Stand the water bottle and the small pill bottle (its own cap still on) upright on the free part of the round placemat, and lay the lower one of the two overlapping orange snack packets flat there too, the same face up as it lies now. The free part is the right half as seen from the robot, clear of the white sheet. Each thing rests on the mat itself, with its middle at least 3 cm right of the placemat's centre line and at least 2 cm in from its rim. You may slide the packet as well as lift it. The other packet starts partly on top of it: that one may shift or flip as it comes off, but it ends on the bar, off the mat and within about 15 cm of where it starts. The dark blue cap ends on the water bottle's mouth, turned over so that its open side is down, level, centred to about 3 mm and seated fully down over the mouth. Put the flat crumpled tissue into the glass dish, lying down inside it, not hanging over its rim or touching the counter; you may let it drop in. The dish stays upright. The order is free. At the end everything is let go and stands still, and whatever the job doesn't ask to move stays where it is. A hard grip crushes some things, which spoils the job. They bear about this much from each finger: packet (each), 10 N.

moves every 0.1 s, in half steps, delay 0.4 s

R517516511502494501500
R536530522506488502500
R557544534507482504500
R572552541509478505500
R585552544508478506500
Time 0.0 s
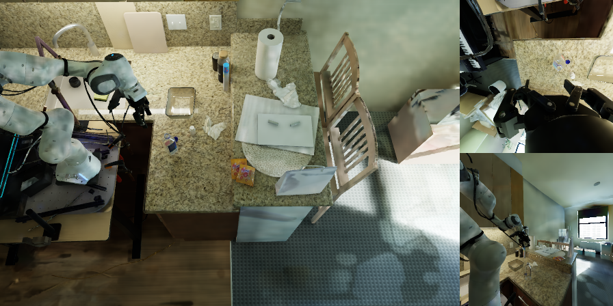C564 R407826446521594472502528596089e286728426

R573536534505482507500
R580530535505484507500
R588528541506482505500
R597528546506480505500
R582524539505484504500
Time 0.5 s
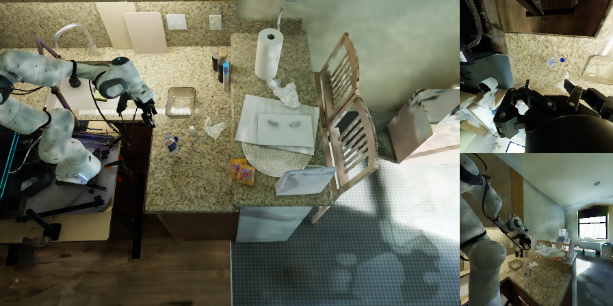C564 R415833452522595478493524597089e297725427

R585526541505484504500
R591524543505484504500
R599524550505482504500
R585520541505486504500
R590522542506486502495
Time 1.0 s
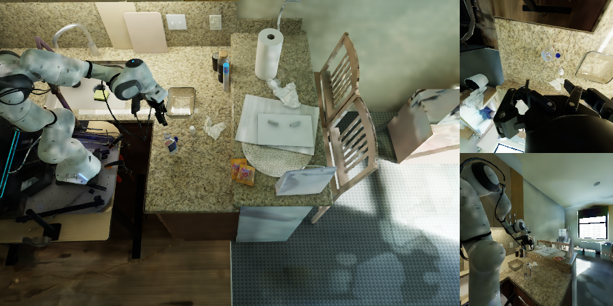C564 R426838459521596484484519597089e314722428

R593524545506484502495
R602524549506482502495
R585520541506484502500
R588522544506486502500
R593524545506484502500
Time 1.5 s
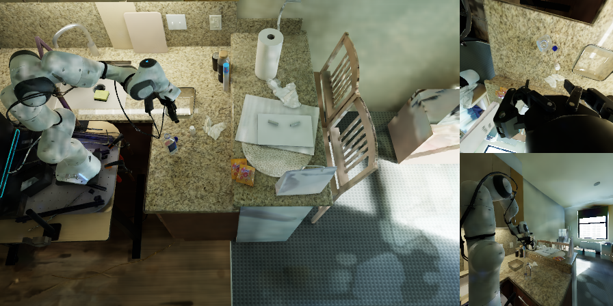C564 R438843466520597488477516596086e331723427

R599526550506484502500
R585522541506486502500
R585530544506486502500
R585534544506484502500
R592538549504484501500
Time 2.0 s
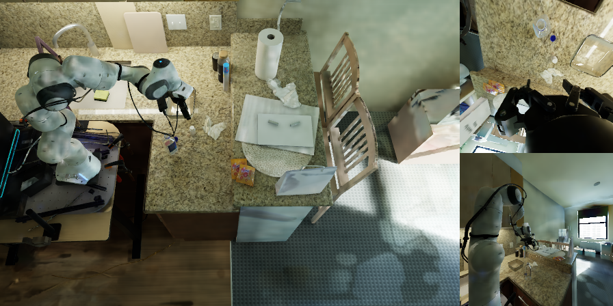C564 R451847474520598493469513594084e347727426

R578532540503486503500
R578540540503486503500
R579548539503486503500
R584556540502484501500
R573546531502486501500
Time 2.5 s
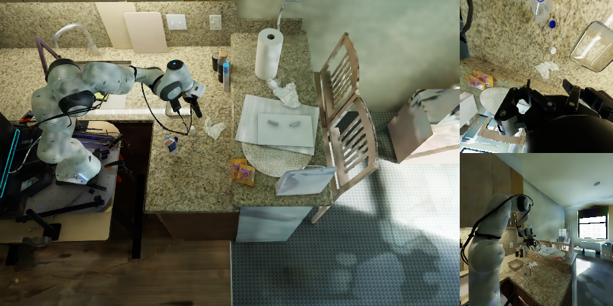C564 R463852481519598499463508592084e361734426

R568556530502488501500
R568564527502488501500
R570572528500486500500
R561560524500488500500
R556568523500488500500
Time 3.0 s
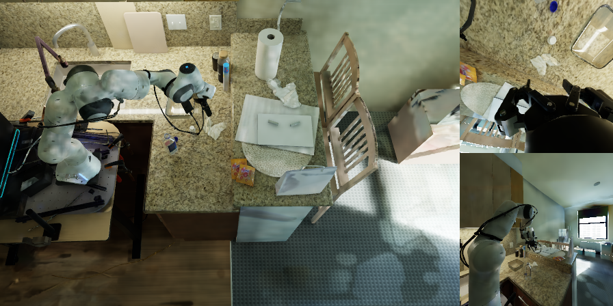C564 R473861488517598504456504590084e374744427

R553574520501490498500
R554584519500488497500
R549568516500490497500
R549572516501490496500
R549566516501490496500
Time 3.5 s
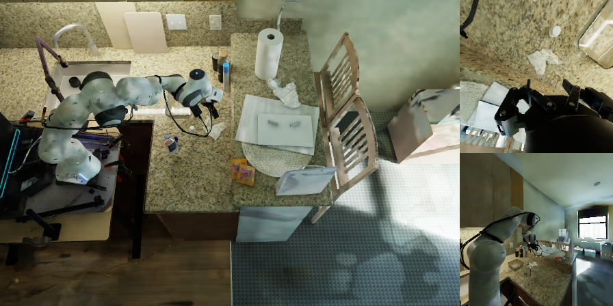C564 R480873492514599506452501587084e383755428

R547562515501490496500
R545556514501492496500
R542548511499492494500
R539538509499494494500
R536530509499494494500
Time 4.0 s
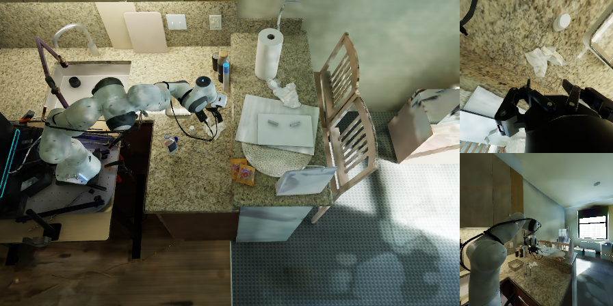C564 R484887494513599508448500585084e390766430

R533524507499494494500
R532520505499494494500
R530518504498494493500
R530518504498494493500
R529518506498494493500
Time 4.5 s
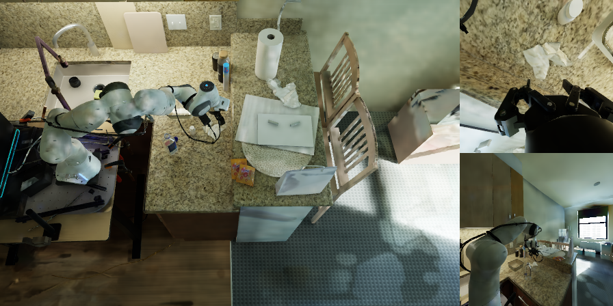C564 R487895496512599510446498584084e393774432

R527514504499494494500
R526508503499496494500
R524504499498496493500
R523500501498496493500
R521498499498496493500
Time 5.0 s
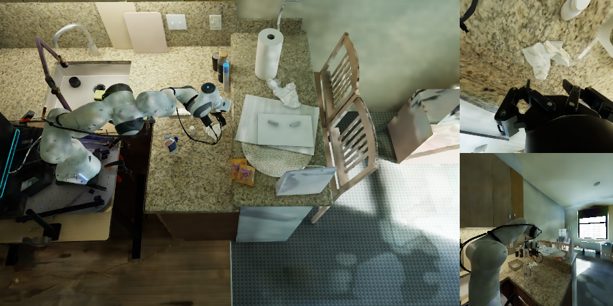C564 R488899497512599510445498584084e394777432

R521498499498496493500
R518500500498496496500
R513500500
R507502501
hold
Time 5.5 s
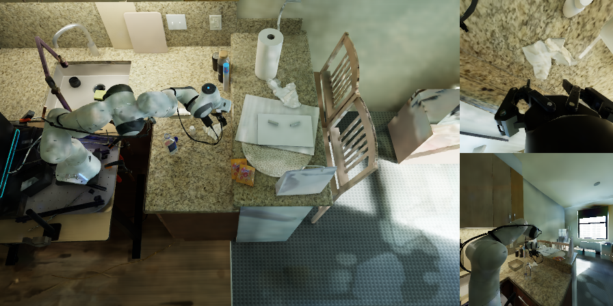C564 R489899497513599510445498583084e395779433

hold
hold
R497498497
R496498499
R496498499
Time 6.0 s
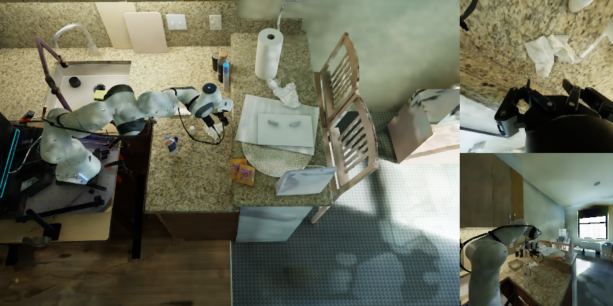C564 R492900497514598510443500582084e395780433

R496498499
R496498499
R496498499
R496498499
R496498499
R496498499
R496498499
R496498499
R496498499
hold
R496518499500502500500
R494538501500504500500
R494538501
R497548500
R503548503503506497500
R507538504503506497500
R513538506504506495500
R515534507502506494500
R519534508504506493500
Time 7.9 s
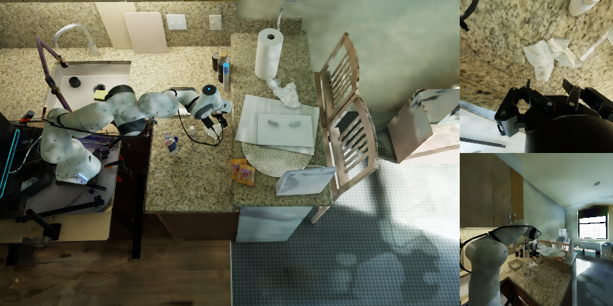C564 R489904497512599509443500582084e395782434

R519528508504506493500
R521528509504506493500
R519528508504506493500
R519528508502506494500
R519530508504506495500
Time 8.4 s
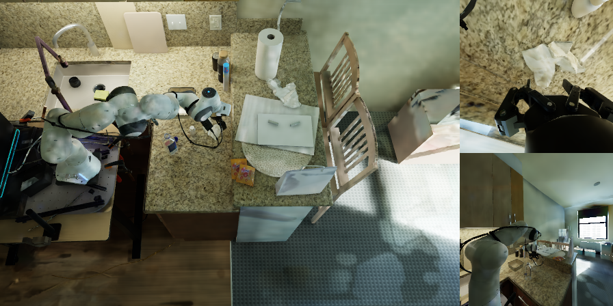C564 R488909496511599508443500582084e396784435

R521526509504504495500
R519520508505504494500
R519516508504504493500
R519512508502504494500
R518512507502504494500
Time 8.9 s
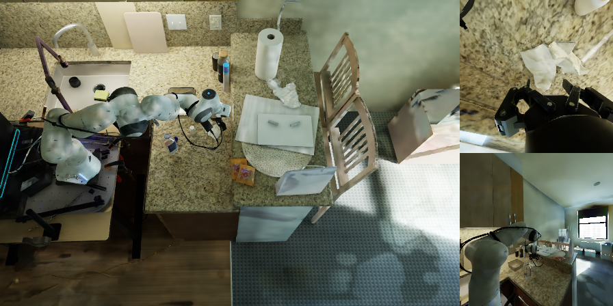C564 R488912496512599508444500583084e396786435

R518510507502504494500
R516512505502504494500
R510510503
R506506502
hold
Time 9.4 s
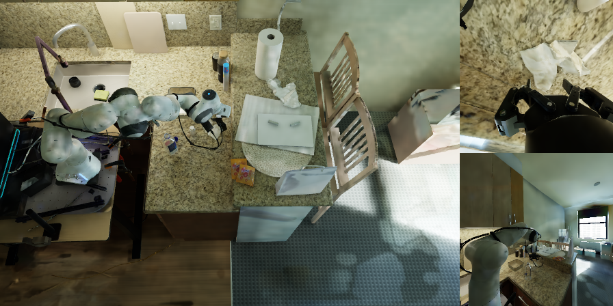C564 R489913496512599509444500583084e396788435

hold
hold
hold
R498500499500500500482
R498500499500500500482
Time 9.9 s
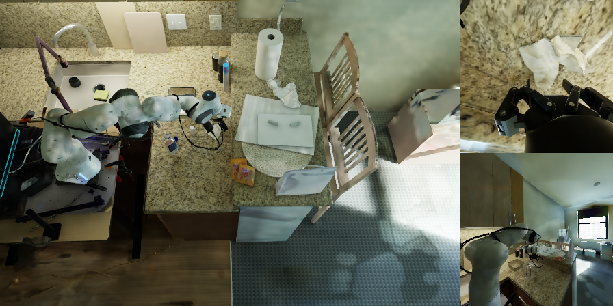C564 R491914497515598509445500584084e397790436

R497500497499500502486
R495502496
R492504494
R492504494
R494504495
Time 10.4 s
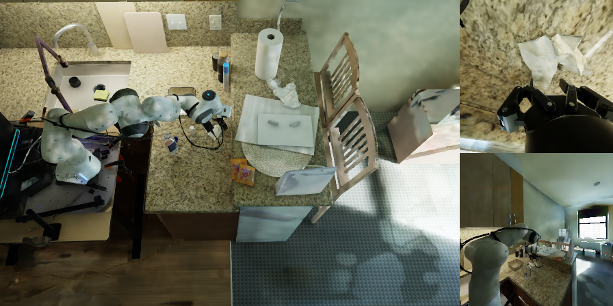C564 R491914498515598510445500584068e396790436

R494504495
R494504495
R494504495
R494504495
R494504495500500503489
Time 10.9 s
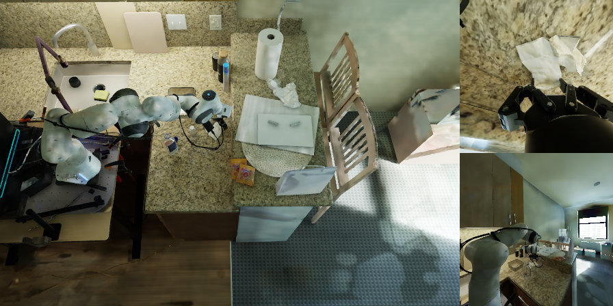C564 R491914498516598510445500584067e396790436

R494504495500500503489
R494504495500500503485
R492508494500500503494
R492508494500500503492
R491510492
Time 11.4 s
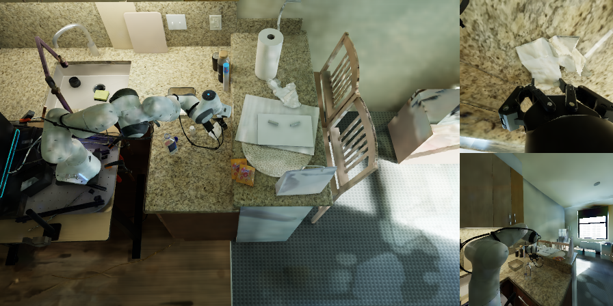C564 R491913498516598510445500584060e396790436

R491504492500500503493
R489502491499500504495
R488496493499500504492
R488492493499500504495
R488484493499500504491
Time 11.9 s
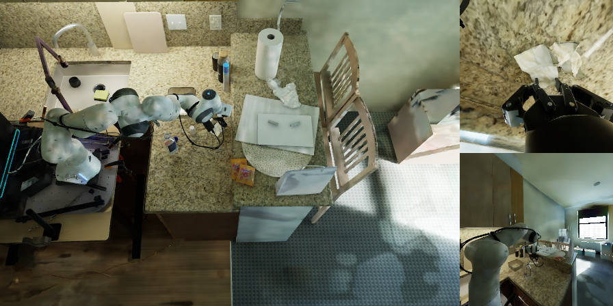C564 R492912498516598510445501584047e396789436

R486480491499500504494
R486472491500500503487
R487466494500500503491
R487458494500500503482
R488450496500500503489
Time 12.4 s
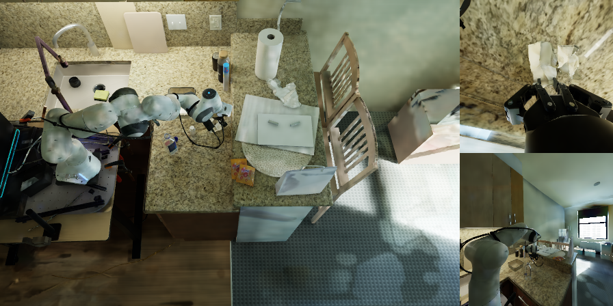C564 R492911498516598509445501584034e396789436

R488442496503500503480
R487438497503500503486
R486422499503500503486
R483410502502500504486
R478386505
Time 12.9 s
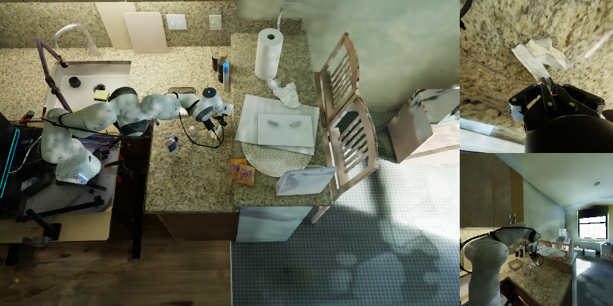C564 R492909497516598508445502584014e396787436

R471368507503500505490
R459352513505500504490
R448342517505500504490
R442358514503500505490
R441378512503500505490
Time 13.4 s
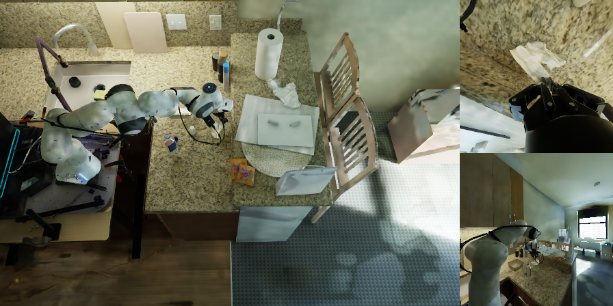C564 R493899497516598507445503583014e394780435

R449418505503500505490
R460450501503500505490
R467474499503502505490
R473482501506502505490
R477482502506500505490
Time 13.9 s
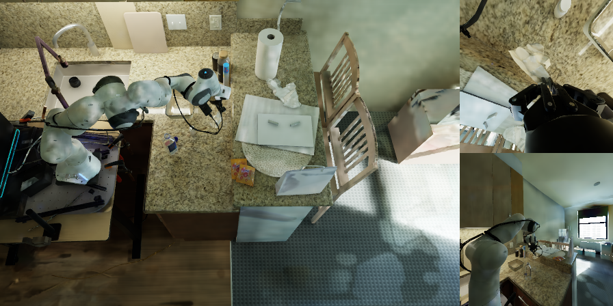C564 R490877500517598508445503583014e389766433

R481478505506500502490
R485478503
R489480501
R493488502
R499496502
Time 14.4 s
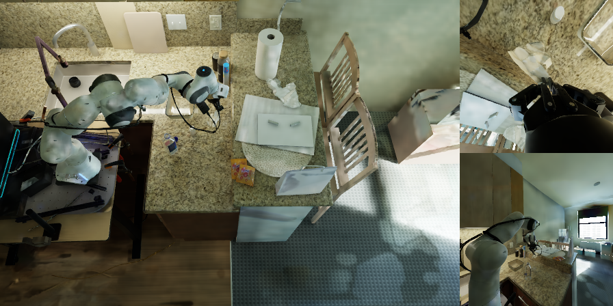C564 R487875500515599508446502584014e387763433

R502502501
R505506504
R506506502
R506504502
R506504502
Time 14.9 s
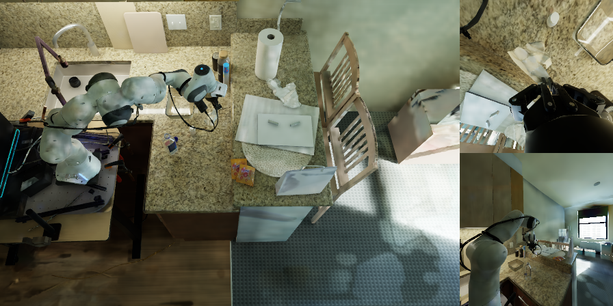C564 R485871500514599509446500584014e386760432

R506504502
R506504502
R506504502
R506504502
R506504502
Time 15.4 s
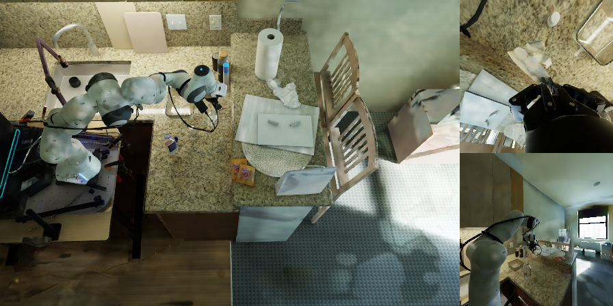C564 R485872500515598509445500584014e386759431

R506504502
R506502502
R506500502
R506500502
R503500503
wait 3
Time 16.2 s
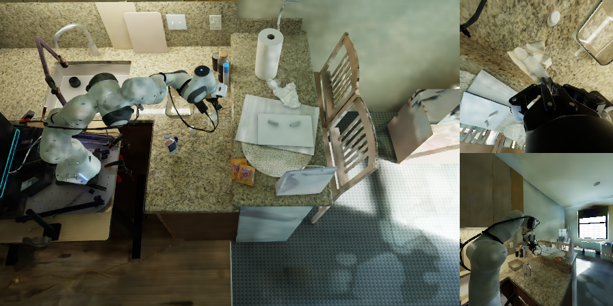C564 R485872500515598510445500584013e386760431

hold
hold
hold
hold
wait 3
R484500513499506502490
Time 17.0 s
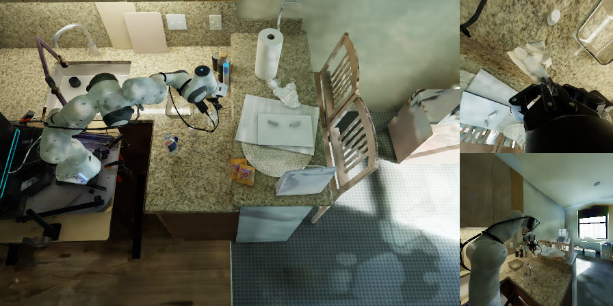C564 R485872501515598510445500584013e386760432

R468502530499512502490
R448504551499520502490
R431504562499526502490
R424504562500528500490
R419500558498528499490
R420496551497530497490
R421494546497530497490
R441490524498522496490
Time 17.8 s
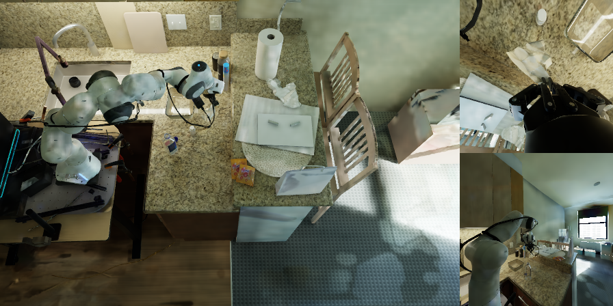C564 R480874509514599509451499587013e385760436

R441492524498522496490
R439494525497524495490
R430496536497528495490
R441494524497522495490
R439494530497522495490
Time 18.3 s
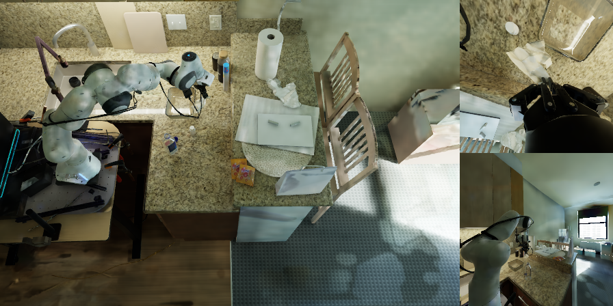C564 R467875523514599507463498593013e381759444

R439494530497524495490
R432496535497528495490
R445494520495522496490
R443500523495522496490
R441504522495524496490
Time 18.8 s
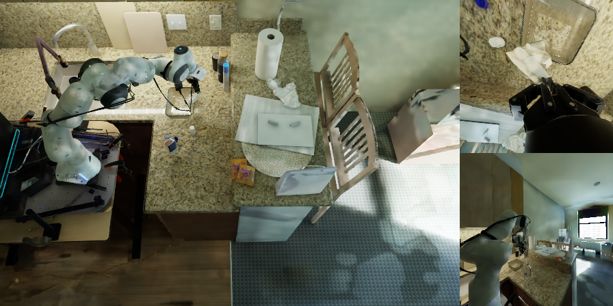C564 R458876533515599506475498597013e377758450

R441506522495524496490
R450534514494520498490
R465558502493514496490
R480584489494510498490
R493600484495508496490
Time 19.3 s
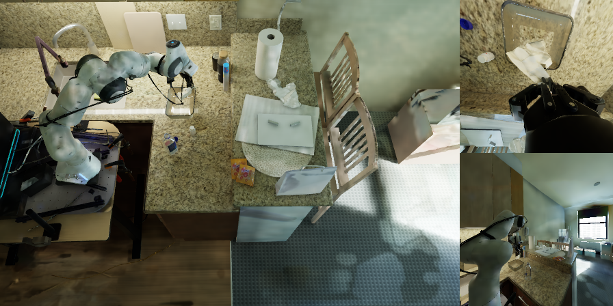C564 R448877543516599505487497599013e374758456

R502598488498506496490
R505590494500506497490
R506558499501504496532
R507530504501504496532
R506510505501504496531
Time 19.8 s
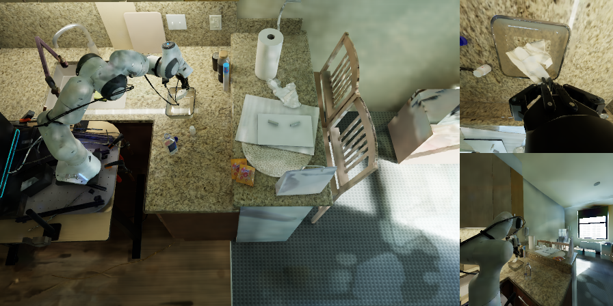C564 R441888544516599501492501600013e373761461

R506502505501504496522
R506500502501504496513
R503502500
R501504498
R498504499
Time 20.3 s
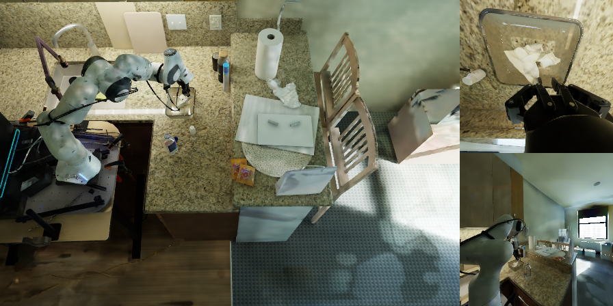C564 R442897544516599500493501600037e375767464

hold
hold
hold
hold
hold
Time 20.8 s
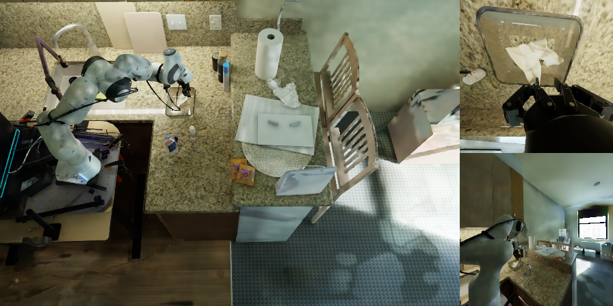C564 R442897544518598500495501600045e375767464

R494478498
R491456498
R488418498
R487384494
R483380486
R478388477496500505500
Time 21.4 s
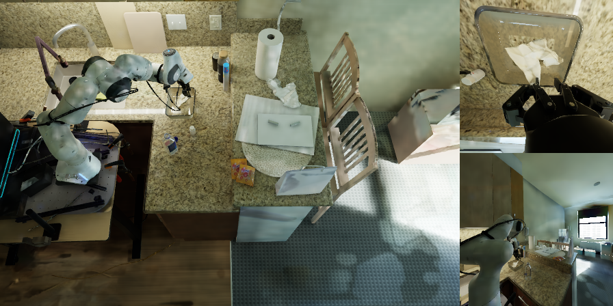C564 R442897544518598501495500600045e375767463

R474424471496500507500
R474458471495500509500
R476482473495500509500
R478494477495498509500
R478494479495498509500
